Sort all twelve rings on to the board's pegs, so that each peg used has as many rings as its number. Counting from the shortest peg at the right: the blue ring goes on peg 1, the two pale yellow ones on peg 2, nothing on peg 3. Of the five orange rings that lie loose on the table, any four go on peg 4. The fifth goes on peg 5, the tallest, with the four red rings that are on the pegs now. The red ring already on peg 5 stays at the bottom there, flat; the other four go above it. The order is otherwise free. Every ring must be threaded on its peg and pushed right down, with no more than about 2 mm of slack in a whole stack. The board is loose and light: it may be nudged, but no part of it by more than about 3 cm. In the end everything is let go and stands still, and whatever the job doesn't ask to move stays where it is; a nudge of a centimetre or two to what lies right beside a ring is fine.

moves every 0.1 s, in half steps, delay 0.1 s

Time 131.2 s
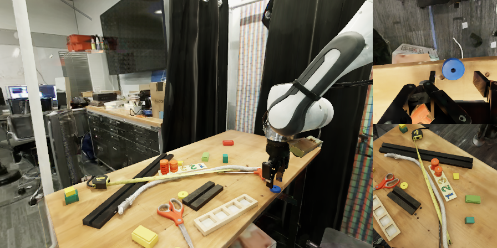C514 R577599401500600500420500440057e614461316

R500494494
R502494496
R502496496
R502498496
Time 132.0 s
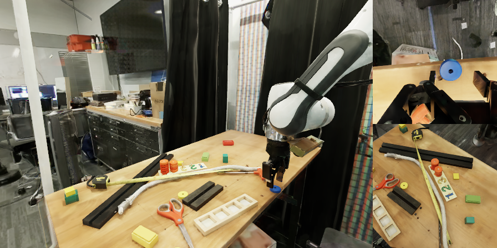C514 R577598400500600500420500440057e615461316

R500510508
R500520514
R500526514
R498530514
R495532516
R493530516
R493526516
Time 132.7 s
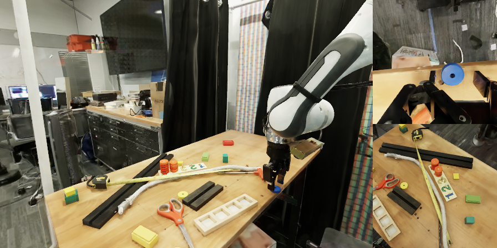C514 R578601400501600499420501440057e614461318

R491524516
R491518516502500504460
R491514516502500504460
R491512516502500504462
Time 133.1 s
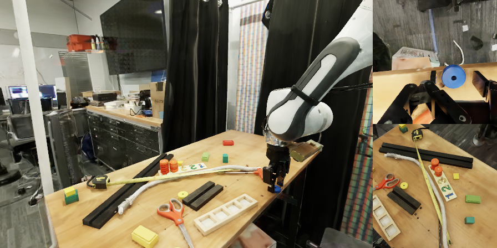C514 R578603400502600499420501440045e613461319

R491510516502498504472
R491508516502498504481
R494508514502498502481
R498496512502498500481
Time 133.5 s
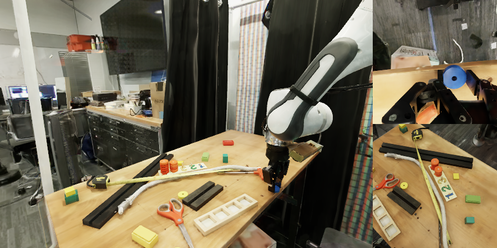C514 R577602401500600500420500440035e612461319

R500486508
R500460504
R500434502
R498416502498488500490
